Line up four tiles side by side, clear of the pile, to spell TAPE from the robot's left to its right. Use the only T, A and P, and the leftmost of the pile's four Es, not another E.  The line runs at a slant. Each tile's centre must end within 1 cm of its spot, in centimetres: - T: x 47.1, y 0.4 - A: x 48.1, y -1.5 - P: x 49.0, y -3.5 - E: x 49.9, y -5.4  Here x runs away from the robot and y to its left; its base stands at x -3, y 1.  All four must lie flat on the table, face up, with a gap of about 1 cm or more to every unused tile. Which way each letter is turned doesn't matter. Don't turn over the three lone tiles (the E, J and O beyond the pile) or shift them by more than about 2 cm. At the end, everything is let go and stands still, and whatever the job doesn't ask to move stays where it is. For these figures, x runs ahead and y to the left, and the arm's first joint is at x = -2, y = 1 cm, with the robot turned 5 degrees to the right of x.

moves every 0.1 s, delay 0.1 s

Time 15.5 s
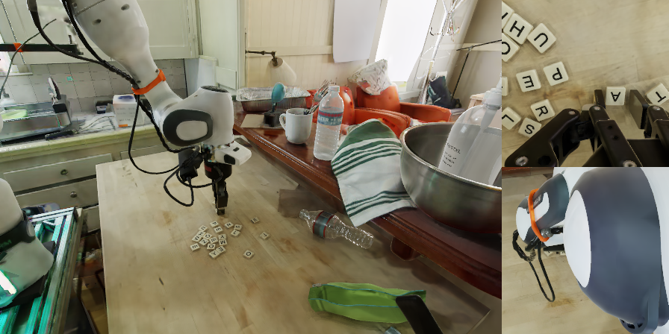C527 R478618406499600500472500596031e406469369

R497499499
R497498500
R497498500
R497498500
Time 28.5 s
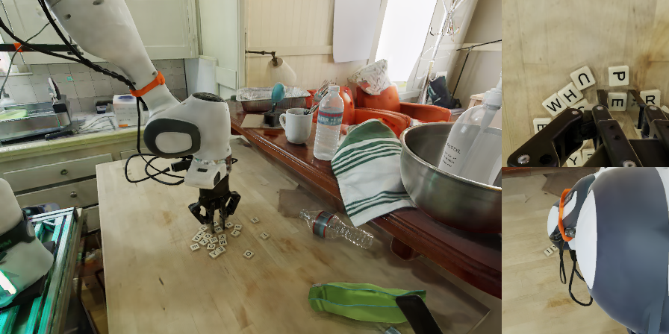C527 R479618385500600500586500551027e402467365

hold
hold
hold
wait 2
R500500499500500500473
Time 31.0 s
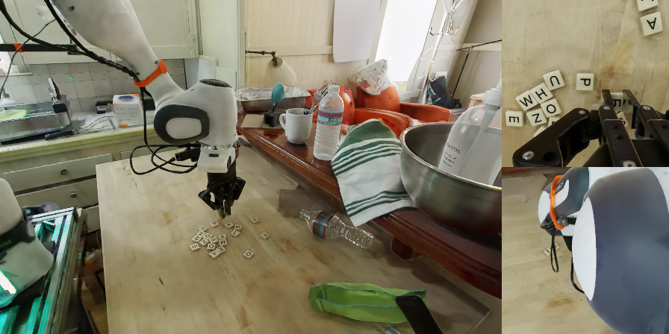C527 R484610396502600502576497565017e401466366

R509504521497488502490
R508507517497489502490
R508508515497490502490
R506506513497492502490
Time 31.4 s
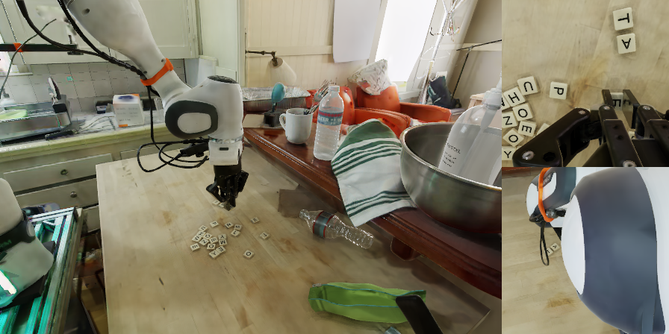C527 R487611402502600503569497573017e404468369

R504504509497494502490
R502504506497493502490
R501505503497492501490
R500507502497491501490
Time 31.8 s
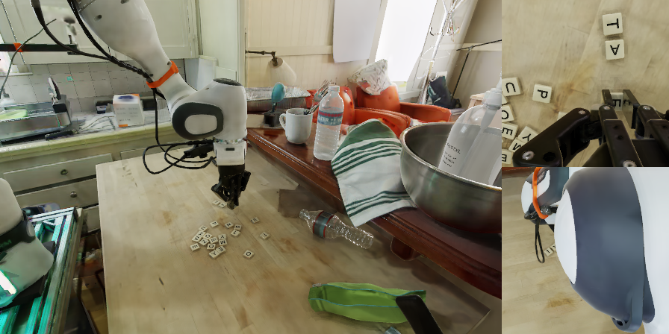C527 R488613405501600503564497577017e406470370

R501508502497490501490
R501508503497490501490
R502506502497493501490
R502503500497496500490
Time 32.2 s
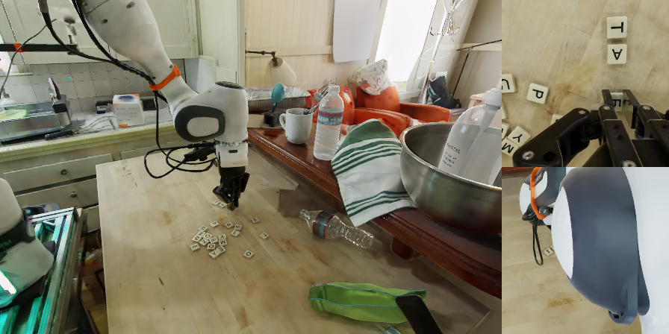C527 R488615406500600502558498581017e408471371

R502501499498497500490
R501500498
R501499498
R501499498
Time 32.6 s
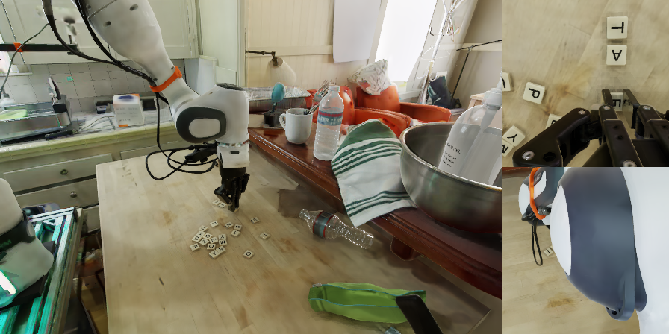C527 R488616406500600502557498582017e408471372

R500499498
hold
hold
hold
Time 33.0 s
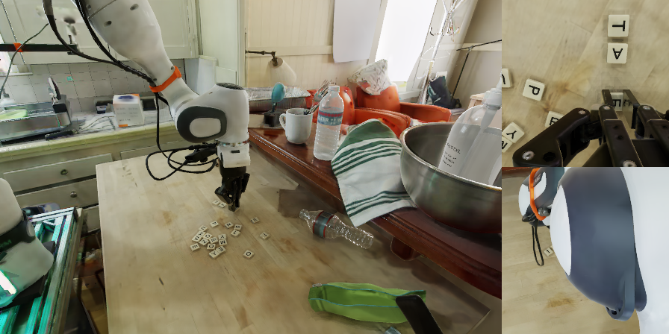C527 R489616406501600501555499583017e408471372

hold
R500501499
R501503500
R501504500
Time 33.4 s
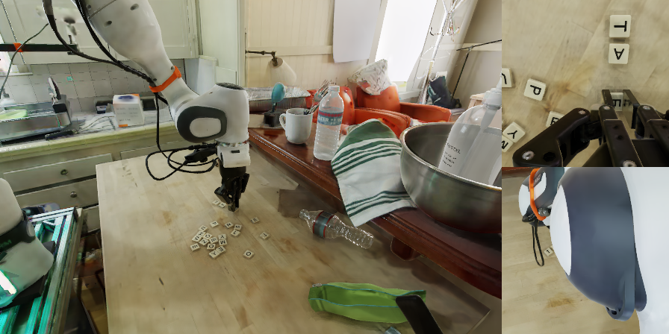C527 R488616406500600501555499584017e409471372

R501505500
R501505500
R501504500
R502503500
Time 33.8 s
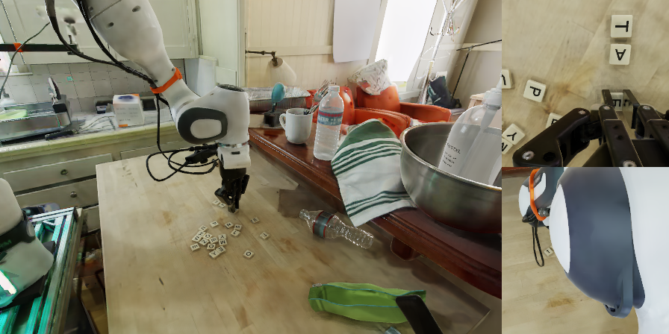C527 R488617406500600500555500584017e409472372

R502503501
R502502501500501499519
R502502501500501499519
R501501501500501499519
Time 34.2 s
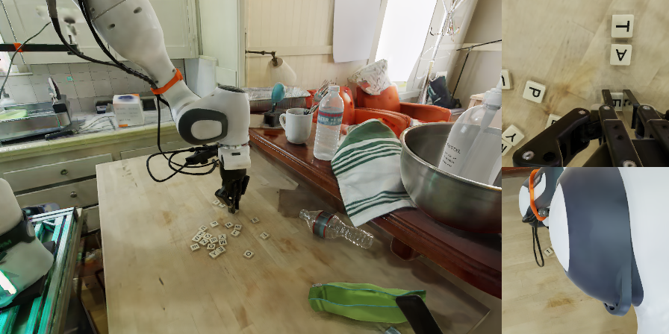C527 R488617406499600500555500584025e410472372

R502501501500502499511
hold
hold
hold
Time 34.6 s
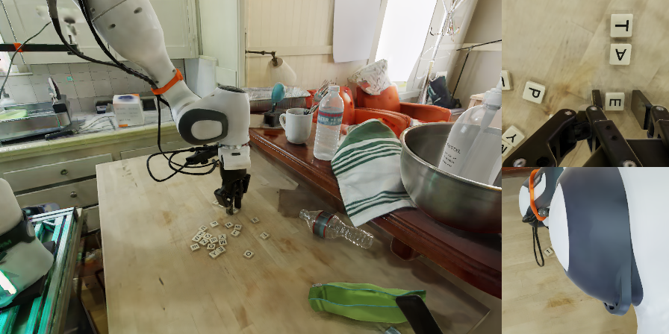C527 R489618406499600500556500583036e410472372

hold
hold
hold
hold
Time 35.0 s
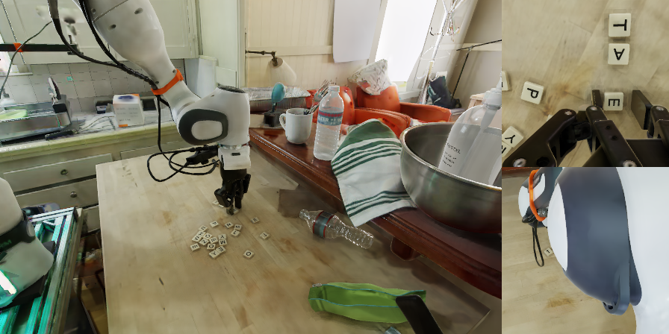C527 R489618406500600500556500583036e410472373

hold
R499494499
R499489499
R497486497500492500500
R494484495500484500500
R490484491500477501500
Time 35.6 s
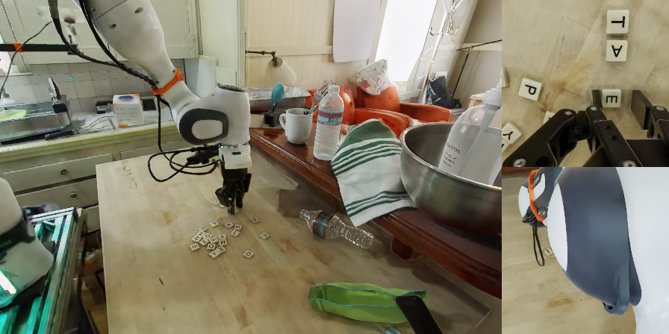C527 R490617406501600500553499585036e409472372

R485484487500473502500
R481486483500472502500
R478486480500471503500
R476487480500471503500
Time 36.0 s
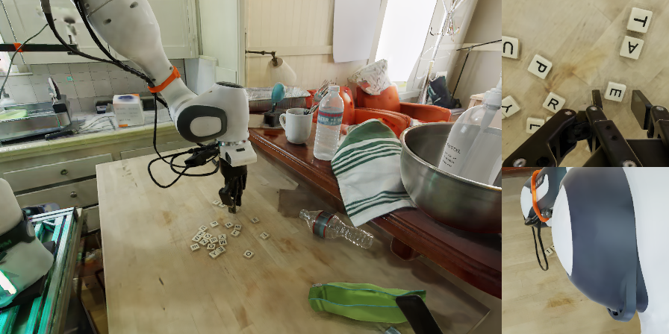C527 R489615403502600500530500595036e408471371

R476488480500470502500
R475489481501470502500
R476490482501470502500
R477491482501470501500
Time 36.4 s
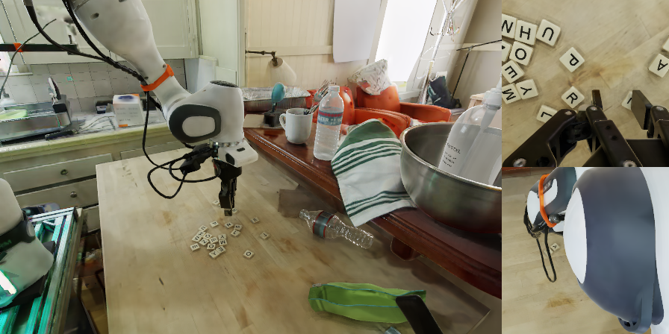C527 R485614399500600499503501600036e405468368

R478492482501471501500
R479494482501471500500
R480495482501470500500
R482498483501471500500
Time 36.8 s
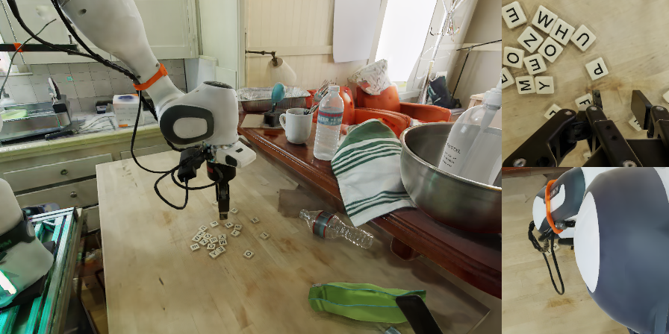C527 R481614394499600499476501597036e403467366

R483500485501473500500
R486499488501478499500
R489500492501477499500
R490500494501475499500
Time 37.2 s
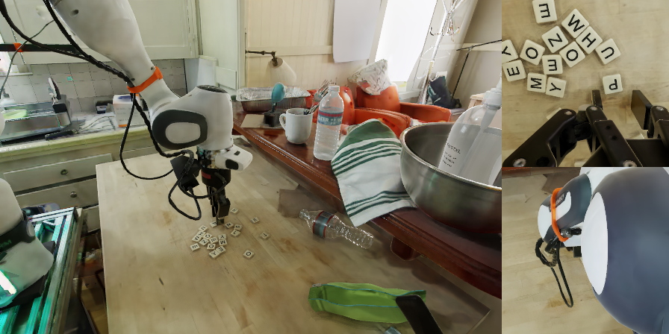C527 R478616391499600499452501588036e402466364

R492501496501481500500
R493503496501487500500
R495503496501493500500
R496503497501495500500
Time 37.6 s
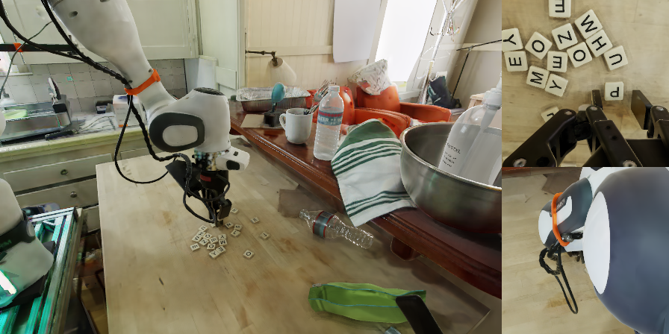C527 R477616391499600499443501582036e403467364

R497504497501496500500
R497503497501496500500
R497502497501497500500
R497500498501497500500
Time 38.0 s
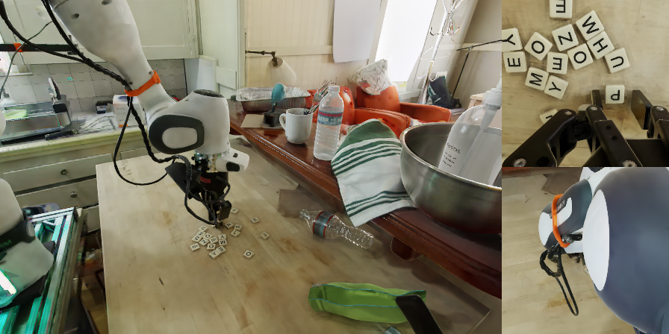C527 R477618391499600499443500582036e403467364

R497499498501497499500
R498499498501497499500
R497499498501497500500
R497499497
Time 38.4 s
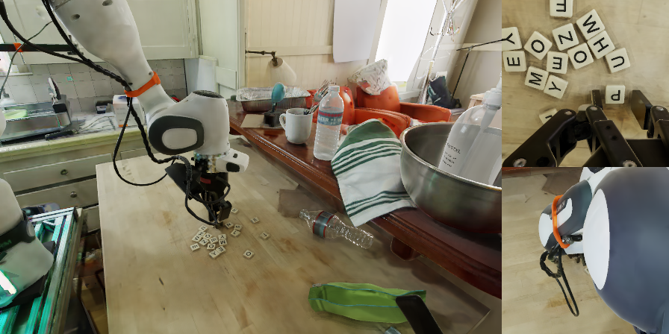C527 R477618391500600499442500581036e403467364

R498498498
R498498499
R499498500
R499497501
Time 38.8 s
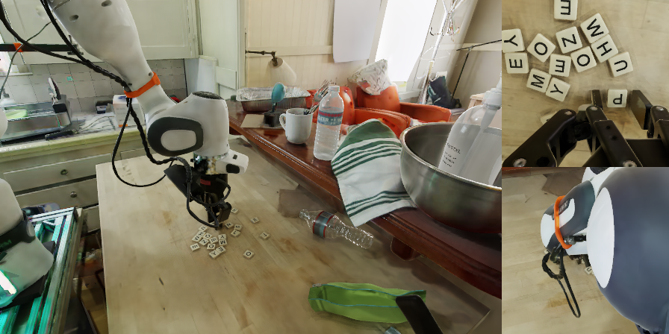C527 R476618390499600500440500580036e403467364

R499497501
R499498500
R499498500
hold
hold
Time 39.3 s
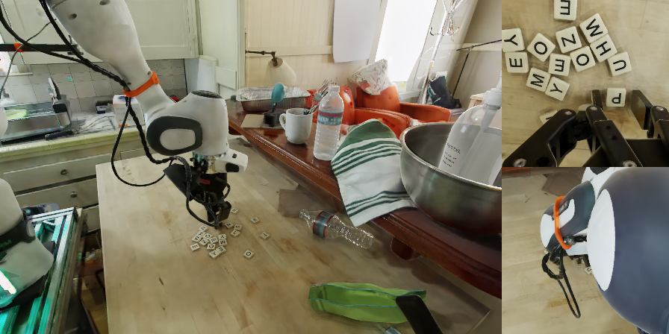C527 R476617390500600500440500580036e403467364

hold
hold
hold
R499501500500500500464
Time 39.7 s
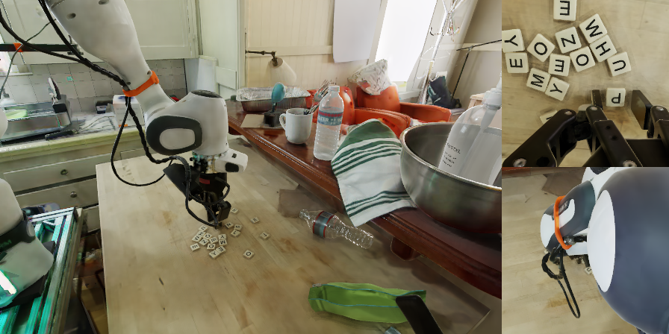C527 R476617390500600500440500580036e403467363

R499501500500500500464
R500500500500500500467
R500500500500500500477
R501500500500500500484
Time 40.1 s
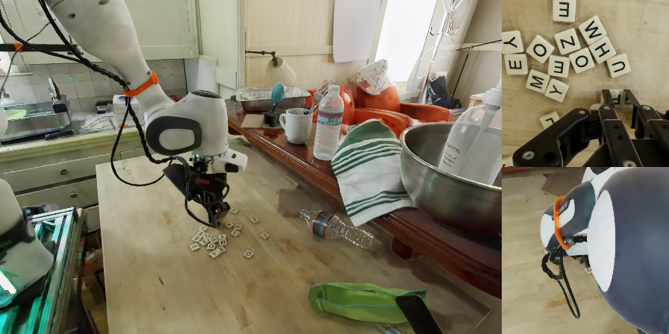C527 R476617390500600500440500580017e402466363

R501500500500500500484
R501500500500500500484
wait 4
R501496500
R501491500
R500487500
R499484500
R499485503500508501490
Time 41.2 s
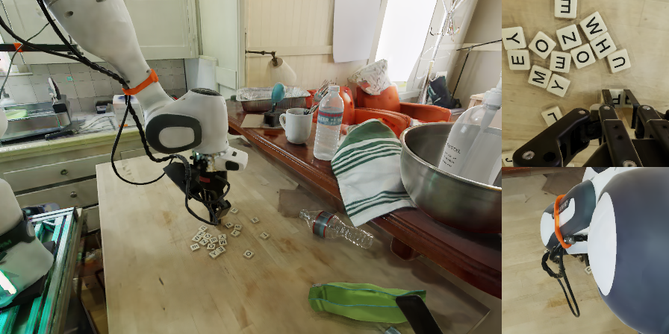C527 R477615390501600500440500580017e401466363

R499487505500516501490
R500489510499522502490
R501492514499526502490
R503493517499528502490
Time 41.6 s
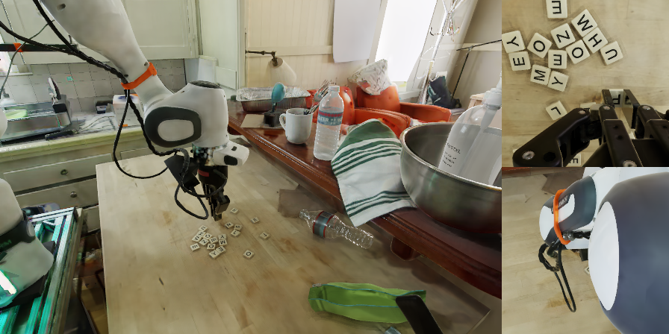C527 R478612392501600501454500589017e399465363

R506495518499529502490
R507497518499529502490
R508499517499529502490
R508502518499529502490
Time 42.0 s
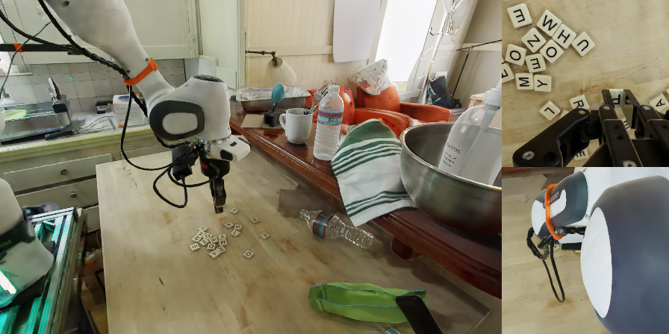C527 R479609397502600502479499598017e399465364

R508505518498529503490
R509507518498530503490
R510509518498530503490
R510511518499529503490
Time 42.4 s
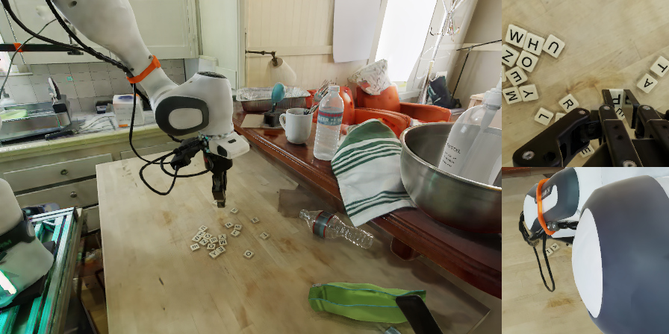C527 R481609402502600502506498600017e400466366

R509513516499527503490
R507512512498522503490
R506513509498519503490
R505514508498518503490
